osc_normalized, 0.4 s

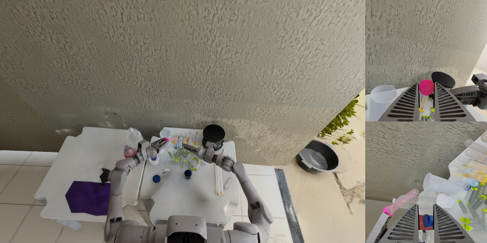R 607 27 227, 50 83 -25, 8 -34 -94, 31. L 598 164 308, 73 -64 -22, -59 -76 26, 31. Camera -72 -3 1317, 64 4 -76, 4 -100 -2

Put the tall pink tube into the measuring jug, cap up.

[0.055, 0.096, -0.171, -0.384, -0.197, -0.144, 0.46, 0.323, 0.132, 0.010, 0.346, 0.266, 0.151, 0.56]
